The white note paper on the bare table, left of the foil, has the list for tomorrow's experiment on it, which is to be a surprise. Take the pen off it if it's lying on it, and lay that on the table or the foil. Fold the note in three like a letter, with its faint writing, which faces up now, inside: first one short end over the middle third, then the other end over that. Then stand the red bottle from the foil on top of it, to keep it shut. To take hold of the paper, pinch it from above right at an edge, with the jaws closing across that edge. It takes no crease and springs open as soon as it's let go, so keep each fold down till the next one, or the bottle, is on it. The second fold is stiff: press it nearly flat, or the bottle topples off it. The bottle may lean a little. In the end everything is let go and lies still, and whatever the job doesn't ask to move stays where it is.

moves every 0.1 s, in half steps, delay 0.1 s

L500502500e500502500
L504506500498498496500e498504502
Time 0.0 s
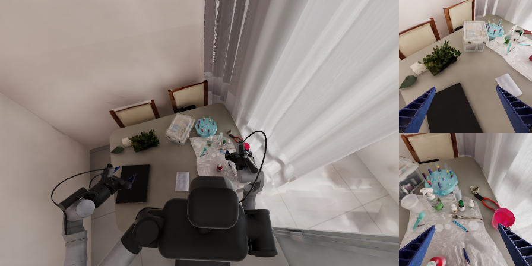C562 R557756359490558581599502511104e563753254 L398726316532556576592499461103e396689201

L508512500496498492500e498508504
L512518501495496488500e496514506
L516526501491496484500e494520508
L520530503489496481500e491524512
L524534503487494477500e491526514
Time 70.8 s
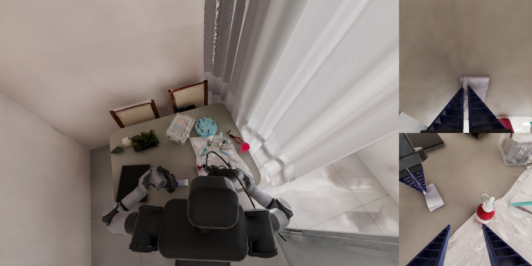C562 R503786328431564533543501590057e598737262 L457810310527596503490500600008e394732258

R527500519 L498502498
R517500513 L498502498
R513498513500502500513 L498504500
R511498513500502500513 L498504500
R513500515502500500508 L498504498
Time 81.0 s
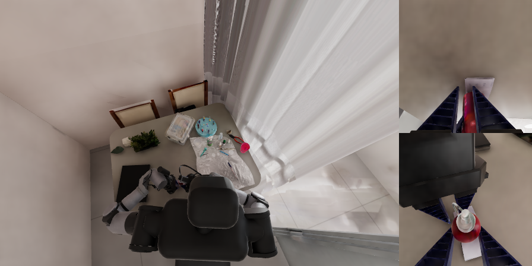C562 R463800313425564515520500598040e572747270 L457810308526596501490502599025e394731258

R500500502500500500510 L492480510
R498496504 L490472508
R498496504 L488472509
R500496504e506494510 L488472507
R500496502e508494510 L486470507
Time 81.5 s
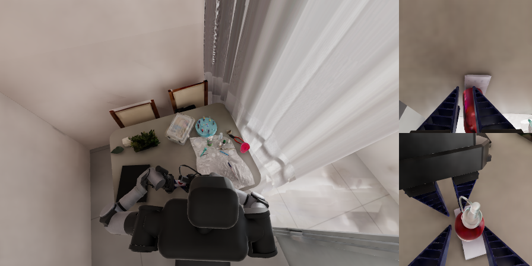C562 R464800312425564515520501598050e572747270 L455805308526597501490502599025e392729258

L486468507
L486468507
L486470507
L486472507
L486474505
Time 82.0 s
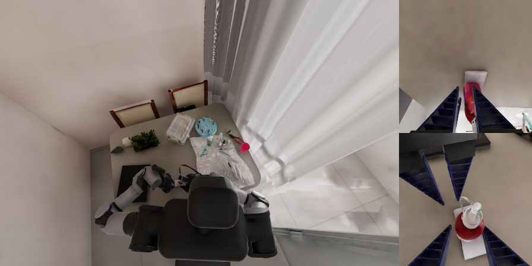C562 R464800312425564515520500598050e572747271 L451798308526596501490502599025e389724257

L488474505
L490476506
L490478508
L490480508
L492482508
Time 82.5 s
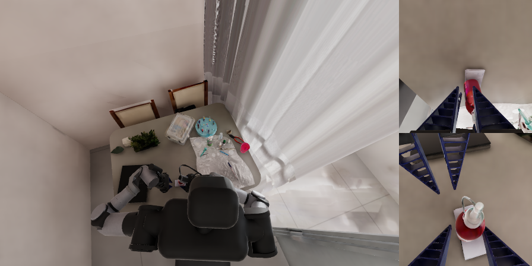C562 R464800312425564515520500598050e573747271 L449794308526596501489502599025e386721256

L494482506
L494484506
L494484506
Re506494510 L494486506
Re506494510 L496486508
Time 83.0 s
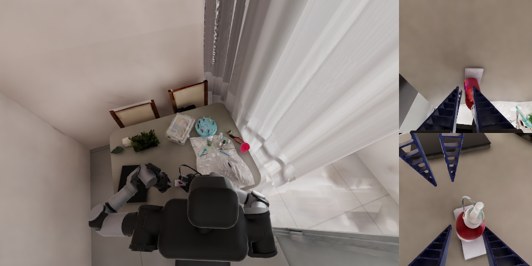C562 R464800312425564515520501598050e573746271 L447791307526596501489502599025e385719256

L496488506
L498490506
L498490506
L498488508
L496488508
